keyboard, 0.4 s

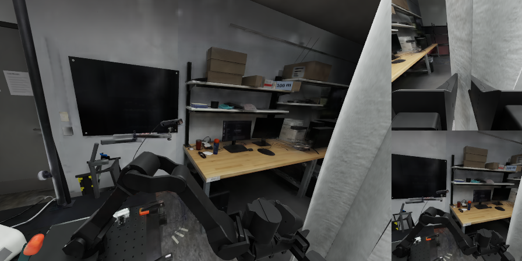R 323 342 261, 95 8 29, 29 2 -96, 11. Camera 504, 2 27 96, 100 -7 0

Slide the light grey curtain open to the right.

> d6 s13 e1 x3
